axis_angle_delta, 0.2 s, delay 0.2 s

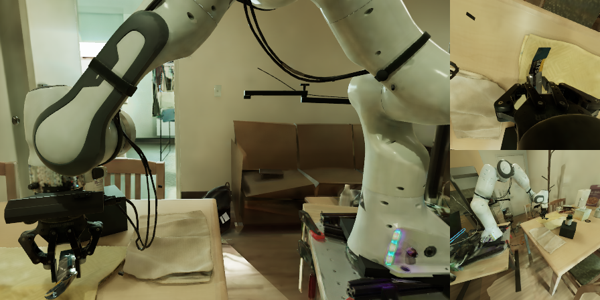R 621 170 79, -2 5 -100, 86 51 1, 36. Camera 249 616 434, 15 -96 -22, -99 -16 2

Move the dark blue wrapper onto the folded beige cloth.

position: -1.0 -0.7 1.0; rotation: -0.63 0.67 0.39 1.4; gripper: 0.0
